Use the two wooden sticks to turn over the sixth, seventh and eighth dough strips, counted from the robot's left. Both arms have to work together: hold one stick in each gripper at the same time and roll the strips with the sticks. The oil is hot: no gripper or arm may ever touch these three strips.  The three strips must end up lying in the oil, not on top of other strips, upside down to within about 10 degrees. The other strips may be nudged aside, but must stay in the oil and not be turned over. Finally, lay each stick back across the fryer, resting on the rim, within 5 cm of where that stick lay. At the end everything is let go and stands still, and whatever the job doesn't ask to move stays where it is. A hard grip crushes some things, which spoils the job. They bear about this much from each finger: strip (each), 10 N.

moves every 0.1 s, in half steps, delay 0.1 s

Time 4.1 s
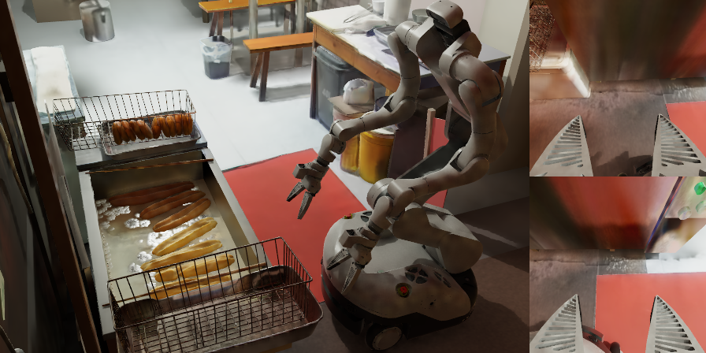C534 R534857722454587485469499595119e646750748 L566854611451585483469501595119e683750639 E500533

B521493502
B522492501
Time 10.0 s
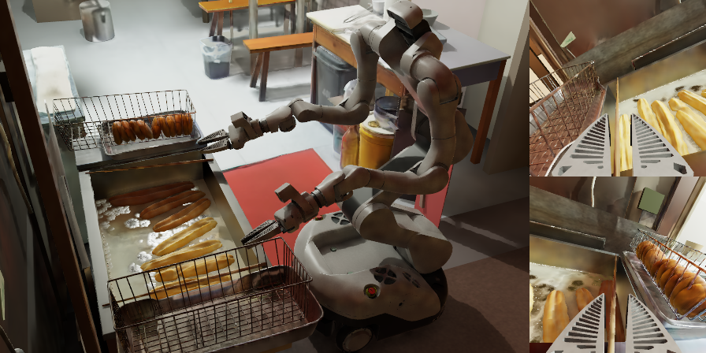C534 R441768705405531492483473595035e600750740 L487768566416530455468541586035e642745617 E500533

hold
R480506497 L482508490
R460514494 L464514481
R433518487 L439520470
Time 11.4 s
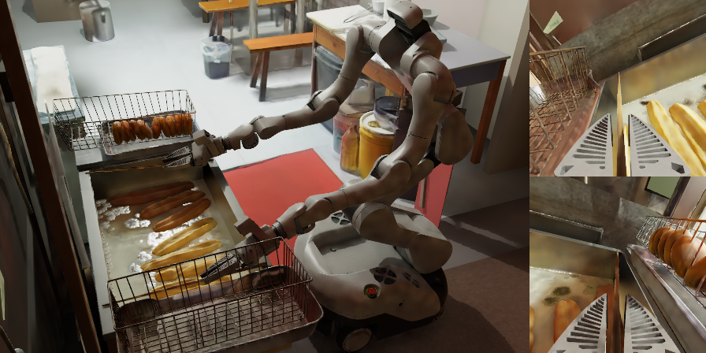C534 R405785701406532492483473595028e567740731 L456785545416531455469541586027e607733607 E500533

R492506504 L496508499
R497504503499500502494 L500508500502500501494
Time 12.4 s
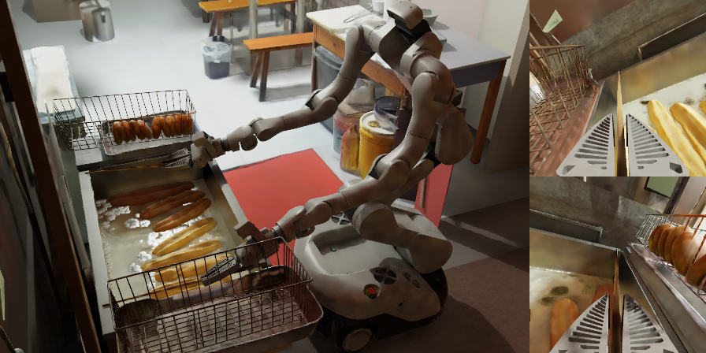C534 R404786702405531492483473595022e565739730 L456786545416530455469541586021e606732607 E500533

R502504501 L502508501
R502504501 L502506501
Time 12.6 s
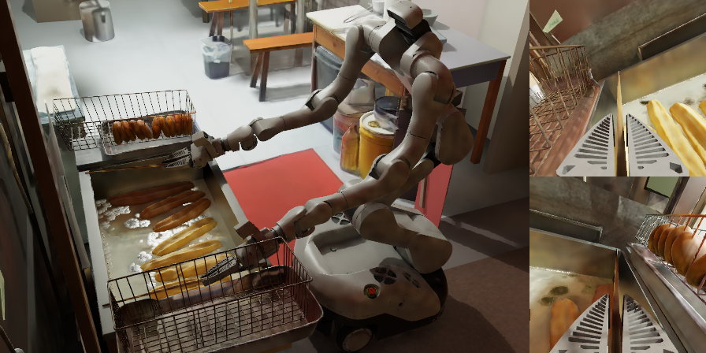C534 R404786702405531492483473595022e565739731 L456786545416530455469541586021e606732607 E500533

L502506501
L502506501
L502506501
L502506501
L502506501
L502506501
L502506501
L502506501
R501504498500500500479 L502506501500500500479
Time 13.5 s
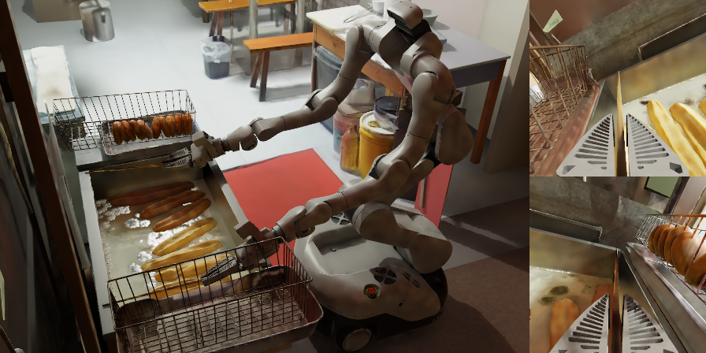C534 R404786702405531492483473595022e565739731 L456786545416530455469541586021e606732607 E500533

R501504498500500500479 L502506501500500500479
R500504500500500500489 L502506501501500498489
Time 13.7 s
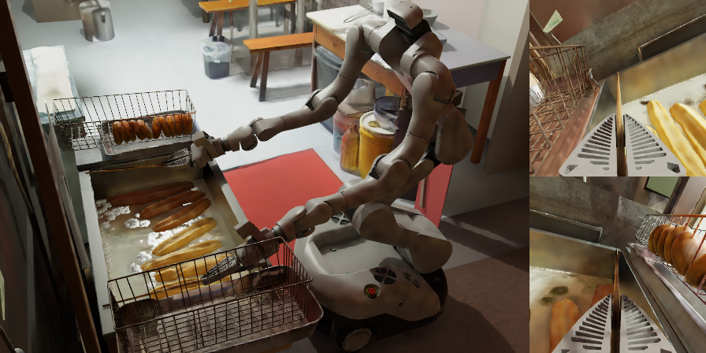C534 R404786702405531492483473595012e565739731 L456786545416530455469541586012e606732607 E500533

R500504500500500500489 L502506501501500498489
R502504501500500500489 L500506500501500498489
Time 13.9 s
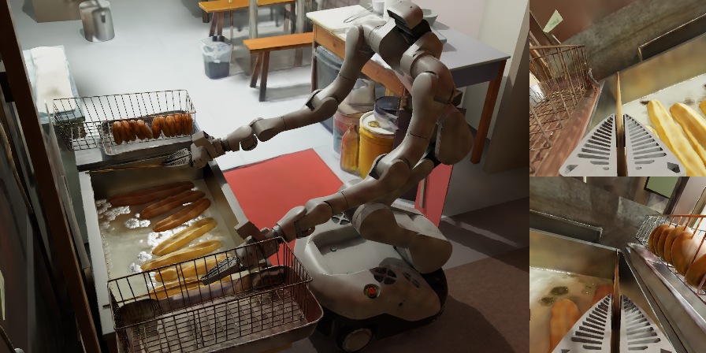C534 R404786702405531492483473595012e566739731 L456786545416530455469541586011e606732607 E500533

R505480498 L501482504
R509456493 L500458511
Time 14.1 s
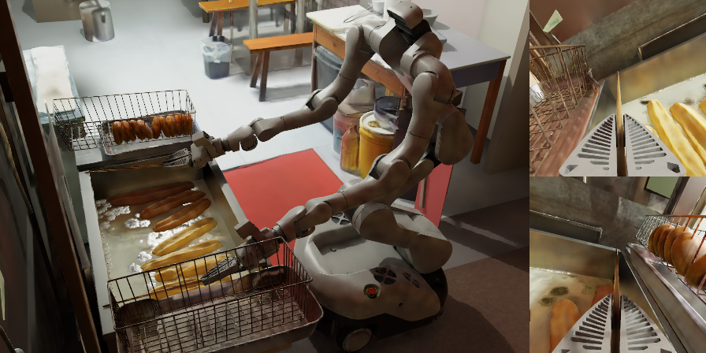C534 R405786702405531492483473595012e566739731 L456786545416531455469541586011e607732607 E500533

R515426488505494498490 L502430524498504499490
R522410487512488496490 L506414536497506497490
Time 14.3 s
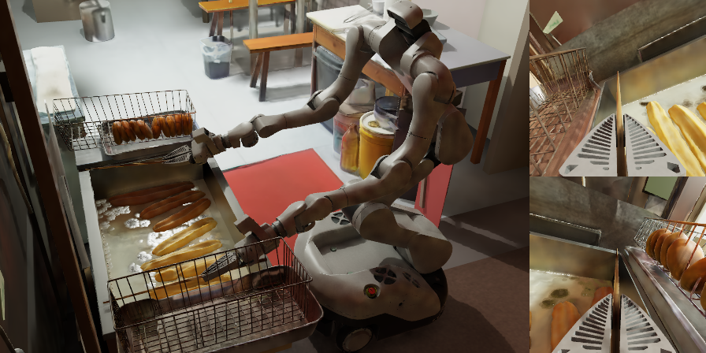C534 R406781701406532491482473595012e567740732 L456781547416531456470541586011e609734607 E500533

R531430503522478491490 L518436564490518486490
R536460517530468487490 L525460590483530475490
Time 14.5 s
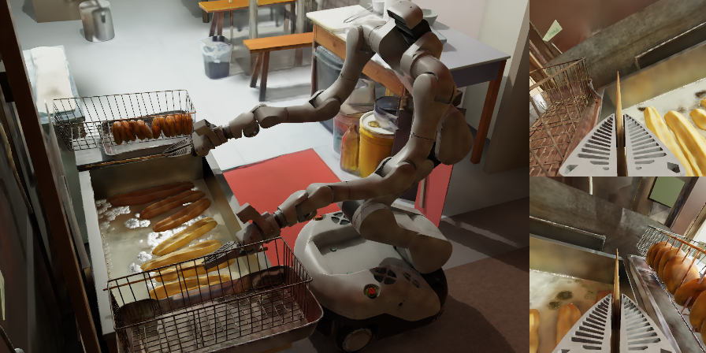C534 R409773700407535487476469592012e568742735 L457774552415533459474542587011e613735607 E500533

R535474532534464487490 L532476594481534470490
R535474534536464487490 L534474589480534472490
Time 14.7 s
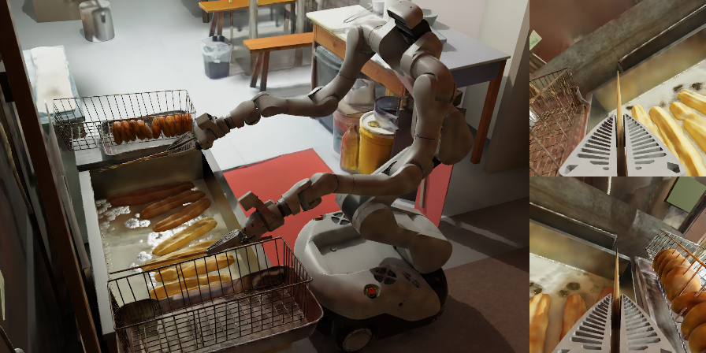C534 R413770701412542479462462584012e567743744 L459772563414540467490548587011e616734604 E500533

R532472535538466488490 L533472586480532474490
R528466535536466487490 L532470588480532474490
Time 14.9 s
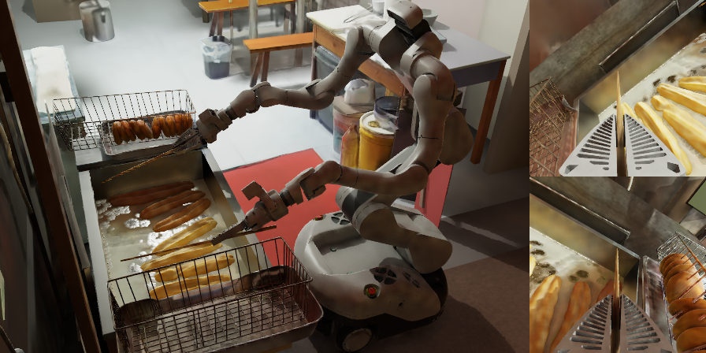C534 R418769703418550473449455573012e563742755 L463771573415548476506554584011e619731599 E500533

R525462537536464487490 L528466588480534474490
R525460537536464489490 L526462583480534474490
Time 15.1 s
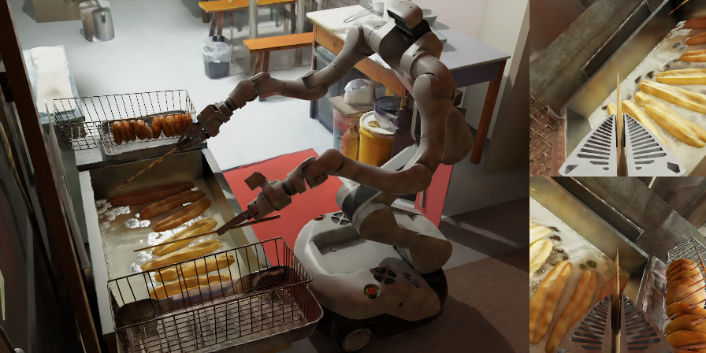C534 R422768705425558469437450560012e557737765 L467770585419556483523557579012e619727595 E500533

R526462535536466489490 L524458581482532474490
R525462530534464489490 L522454580481532476490
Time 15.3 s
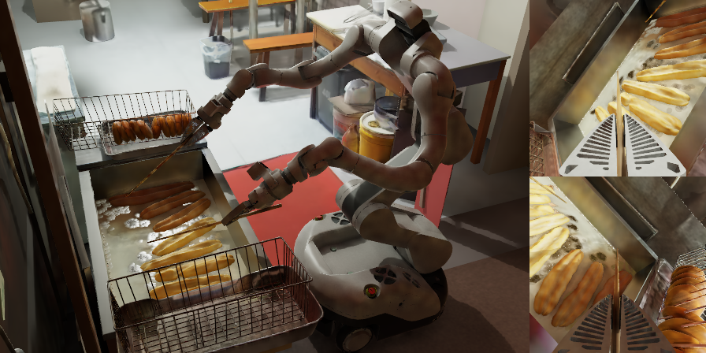C534 R426766709433566468427448544012e552730774 L471769596424564491539557572012e616720590 E500533

R522456529534464489490 L518452581480534478490
R523456531534464489490 L516452580480534478490
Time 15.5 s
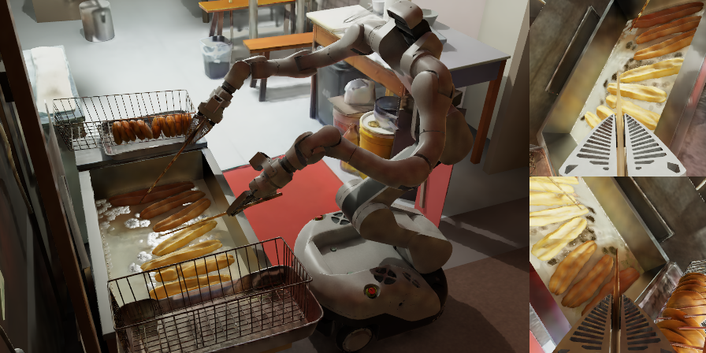C534 R431764711441574467419448527012e547723780 L475768606430571496554556563012e611713587 E500533

R515456529531468492490 L511450572481528481490
R510458525527472495490 L505450563485526484490
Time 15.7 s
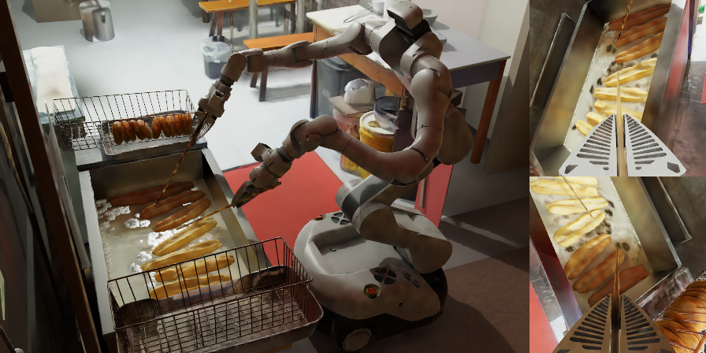C534 R434762714450581469414451511012e542715784 L478767615438578500567553552012e605706585 E500533

R509468516521476495490 L501454551489520490490
R507472511517480495490e477450511 L497462544490518492490
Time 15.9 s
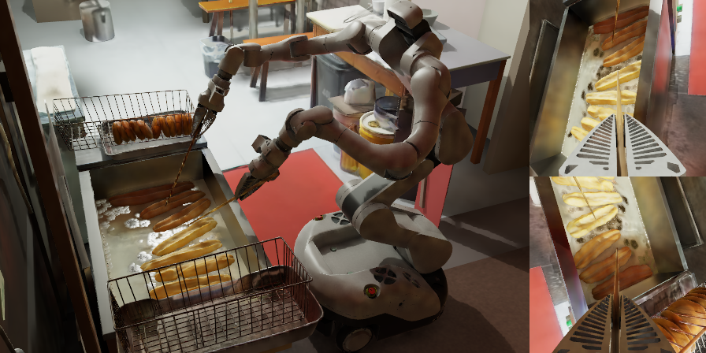C534 R436760716455585472412453498012e540710785 L480765622444582502575550544012e599700585 E500533

R504480508511486498490e483454513 L497472533493512495490e466446499
R495474507508492501490 L494474523494510498490e473448497
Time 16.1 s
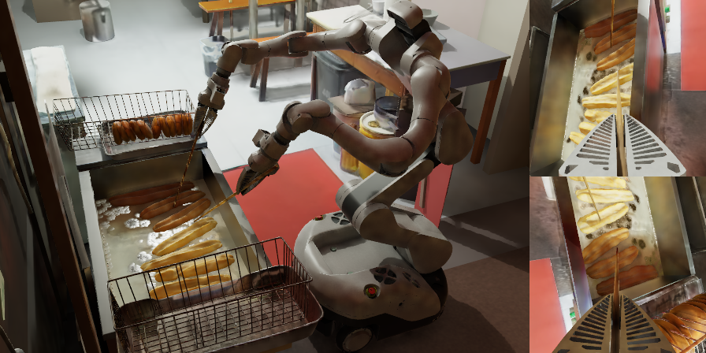C534 R438759717460588474411456490012e538706786 L481764626447585503579548538012e596695585 E500533

R497484503504496501490 L490474505
R499492497 L489482500
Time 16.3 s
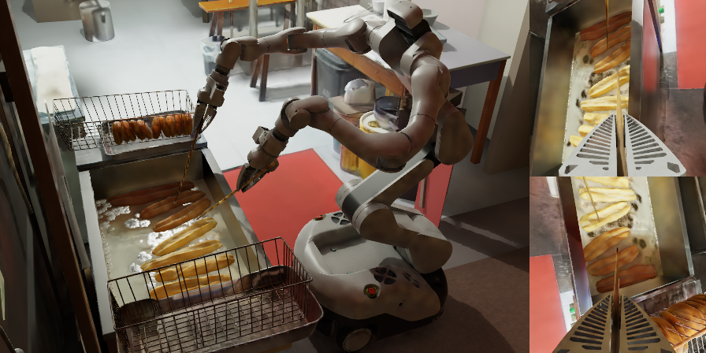C534 R438757718460588475411456488012e537703786 L481762628448585503580548536012e594691585 E500533

R499498497 L497494503
R499498496 L499496504
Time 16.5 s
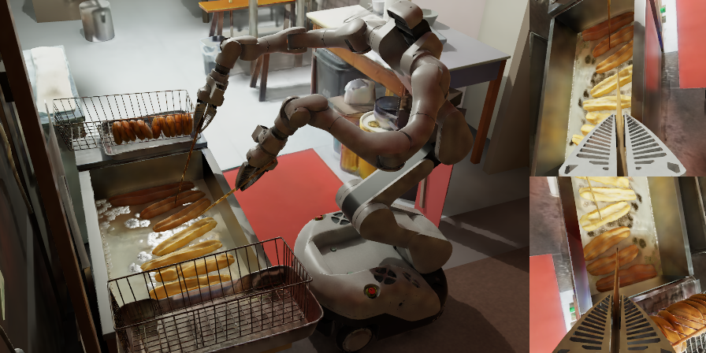C534 R438757718460588476411456487012e537703787 L480761627448585502580548535012e593690585 E500533

R499498496 L499496504
R499498496 L499496504
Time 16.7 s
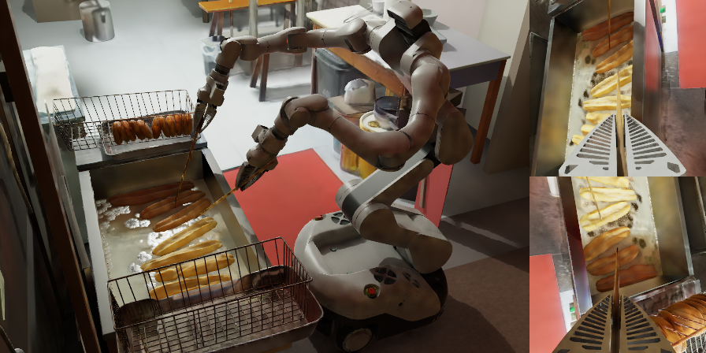C534 R438757718460588475411456487012e537703787 L480761628448585502580548535012e593690585 E500533

R499498497
hold
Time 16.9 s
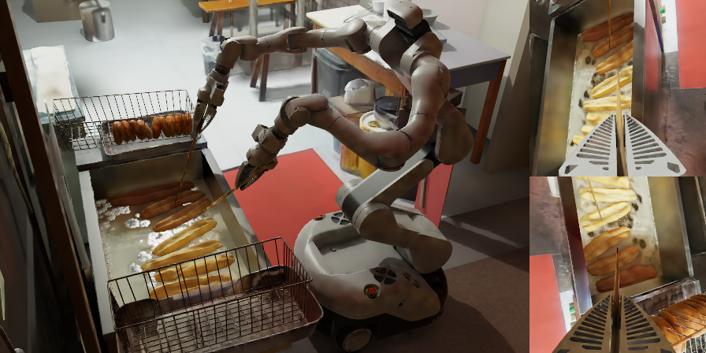C534 R438757718460588475411456487012e537703787 L480760628447585502580549535012e593690585 E500533

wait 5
R502524494 L486536510
R503548491502498501490 L473572522
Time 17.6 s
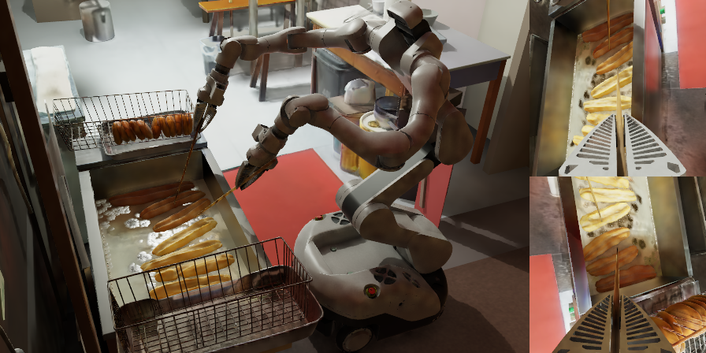C534 R438756718460588475411456487012e537703787 L480760628447585503580549535012e593690585 E500533

R512554491 L474574531
R511542493e502500505 L475554529
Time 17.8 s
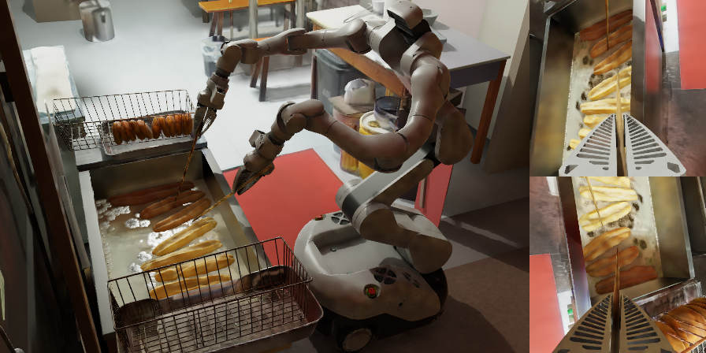C534 R438761717459588475412455486012e537704786 L477768631448585503580548535012e591694588 E500533

R508526494e500492506 L477536522
R500504500 L481526519e481504517
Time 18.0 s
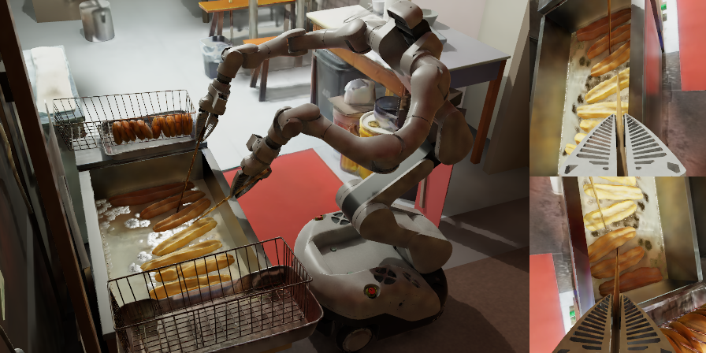C534 R440765715460588475412456485012e538705787 L475773633448585503580548535012e589697590 E500533

R499502502500498500490 L481514517e480496514
R501508504498494499490 L479500516
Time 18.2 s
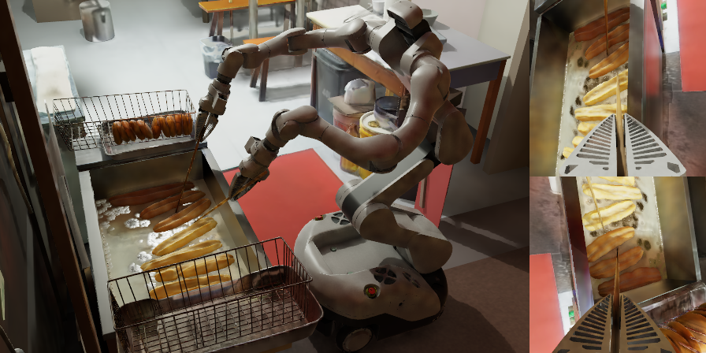C534 R439765715460588475412455485012e538704787 L474776635448585503581548534012e587697592 E500533

R501512503 L487488508
R504514501 L496480501
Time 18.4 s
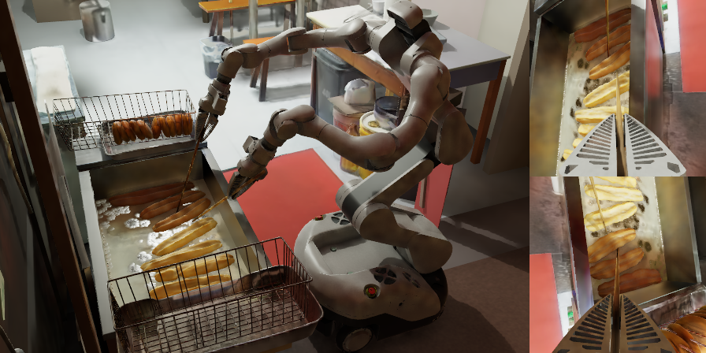C534 R439766716460588474412455483012e538704788 L472776636448585503581548534012e586697593 E500533

R508520494498496499490e503492510 L505472493
R509524493498492499490e504492512 L506470489
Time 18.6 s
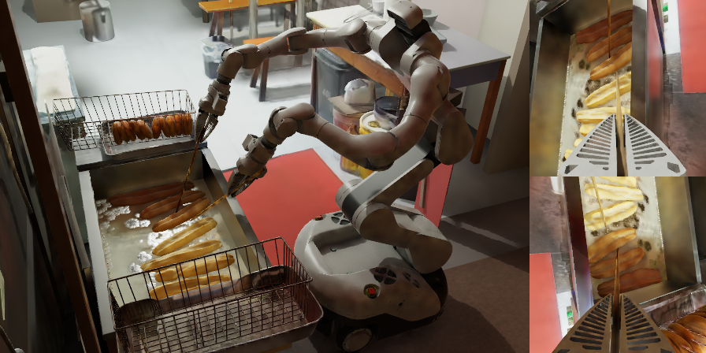C534 R439767715460588473413455483012e539704789 L472774636448585503581548534012e585696592 E500533

R504520495497490501490 L505468487
R501522496497490501490 L507470487
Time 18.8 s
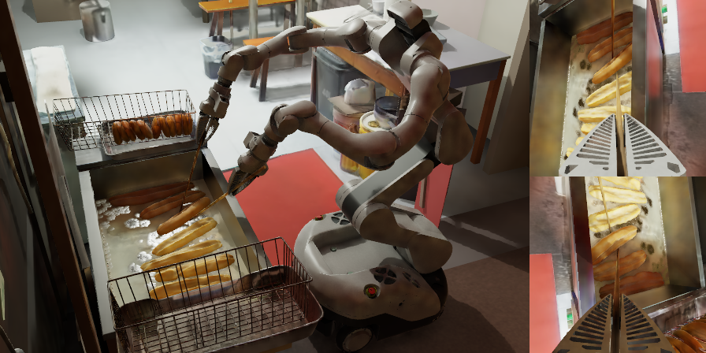C534 R440769714460587471413454480012e539704790 L473771636448585503581548534012e586694591 E500533

R506528496498490499490 L506470489
R505526493496488499490 L503472491
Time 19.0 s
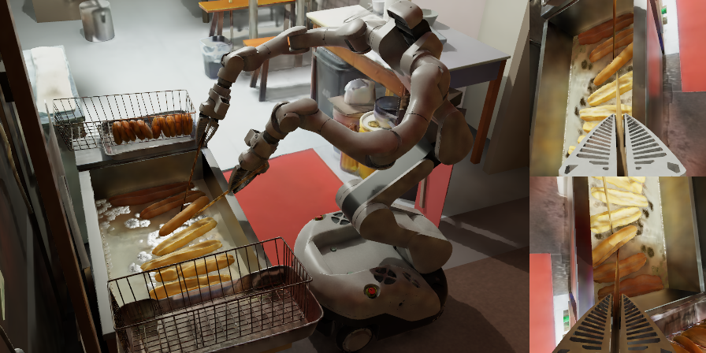C534 R440771714461587469415453477012e540704791 L474768635448585503581548534012e586693590 E500533

R505520493496490499490 L498476493
R505514493497492501490 L497478497e496472494
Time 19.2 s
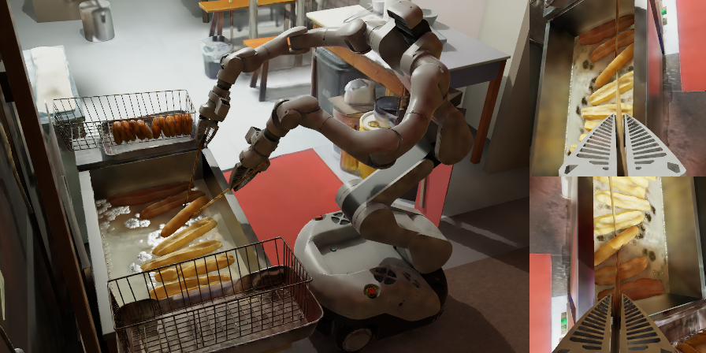C534 R440772713462586466416453475012e541704791 L474766634448585503581548534012e587691590 E500533

R503510492497494501490 L495484502e490474499
R501512492496494499490 L487482500
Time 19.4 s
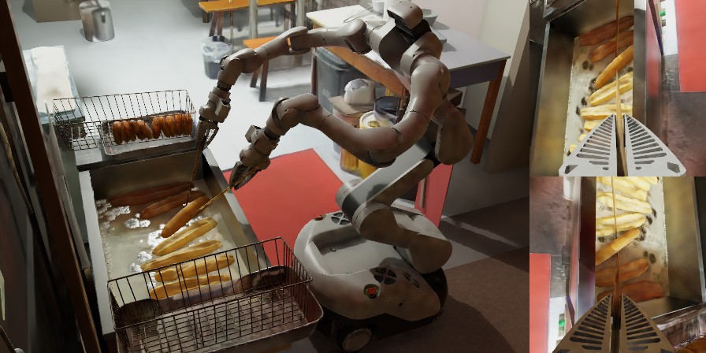C534 R440773712462586464417452473012e541705791 L475765635448585503581548534012e586689589 E500533

R498510495496494499490 L485488505
R495506496 L485496512
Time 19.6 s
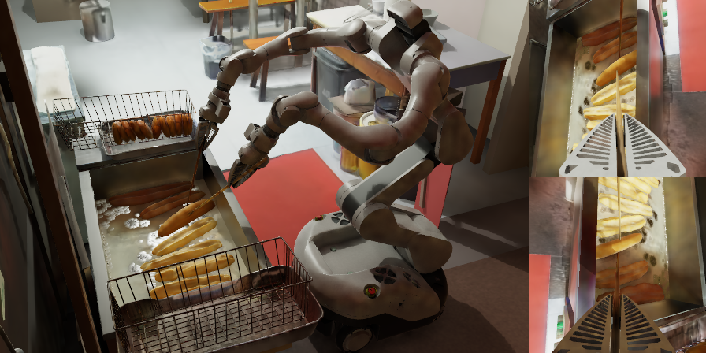C534 R440774712463585463417452472012e541705791 L474763635447585503580549534012e586687589 E500533

R499502496501502498490 L485498514
R503496491503506499490 L486498516
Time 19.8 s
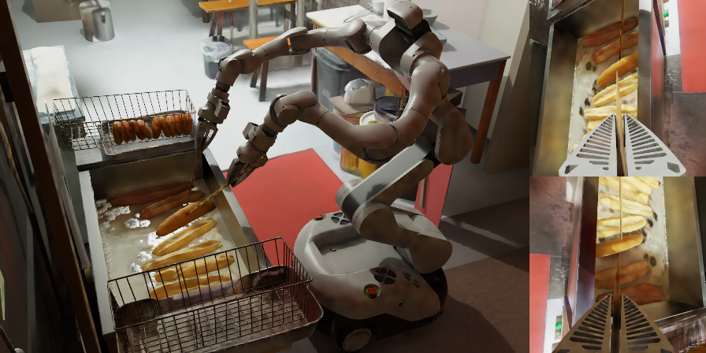C534 R439774712464585462417452471012e541705791 L472763636447585503580549535012e584687590 E500533

R510482489505514498490 L489488513
R515470486508520496490 L493480508
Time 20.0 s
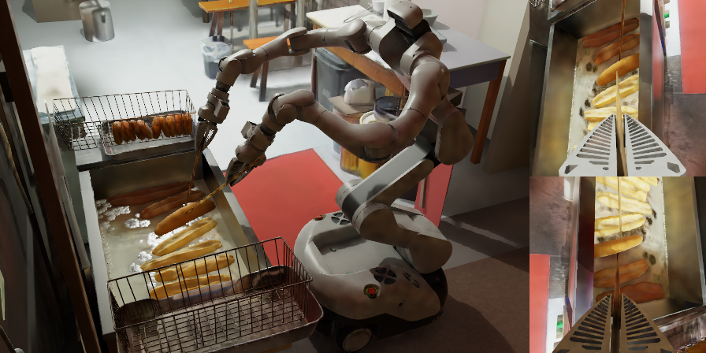C534 R439774712463585464417452473012e541705791 L471763637448585502580548535012e583687592 E500533

R514450490508524496490 L505472491
R513436494508526496490 L518466479e514466478
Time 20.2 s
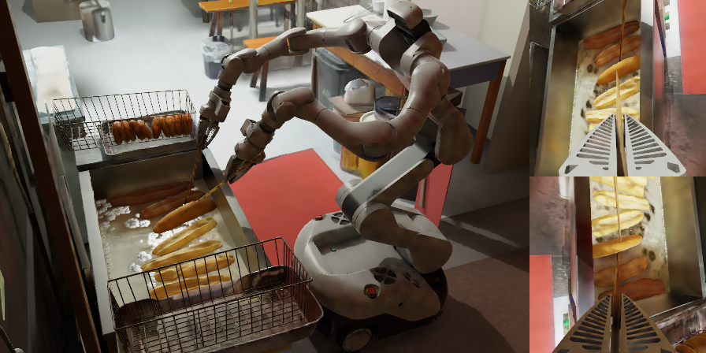C534 R441771711462587469414454477012e539705789 L471761638448585503580548534012e582686592 E500533

R506426506505516498490 L527476467e525470471
R499422515 L526482458
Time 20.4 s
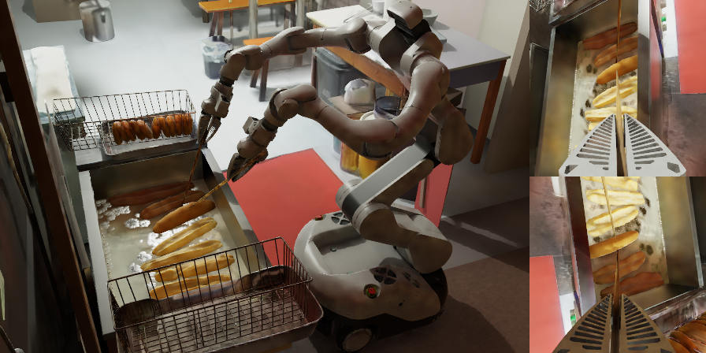C534 R443764710460588475412456484012e536702786 L474758636448585503581548534012e584683589 E500533

R492450504497500501490 L523492449500496500490
R492476482495498502490e492478504 L519494441
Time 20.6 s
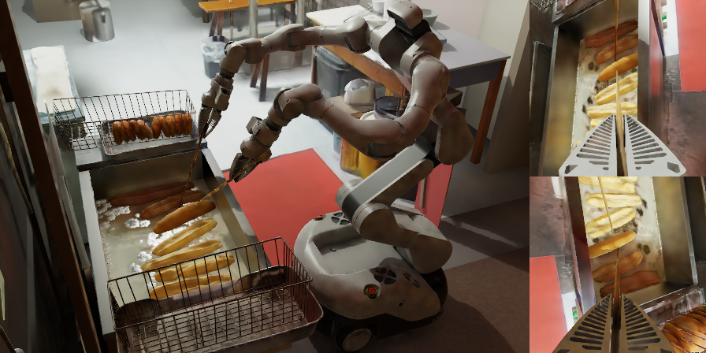C534 R442757711460589476411456485012e535699786 L476756632447585503580549534012e588681586 E500533

R496498456495494502490e491488495 L524498420502496501490
R487492447494492506490 L532500399502494501490
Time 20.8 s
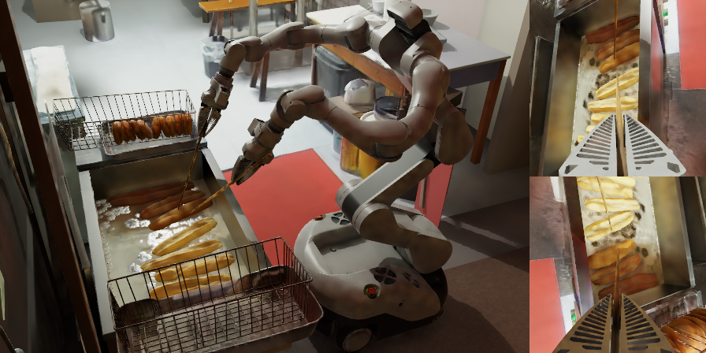C534 R442756709460588474412455485012e534698786 L478754626447585503580549535012e592680583 E500533

R494510439492490504490 L536522387500494500490
R499530442493492502490 L534538391500494500490
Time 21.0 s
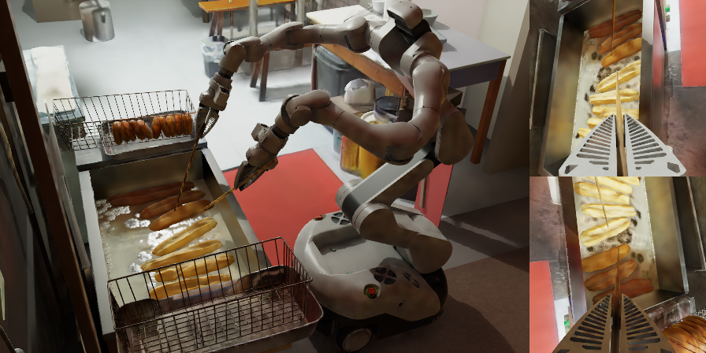C534 R441755705459586471413453484012e534698785 L480754619447585503579549537012e598680580 E500533

R501532456496494501490 L531542413
R501528466496494501490 L525536430498496499490
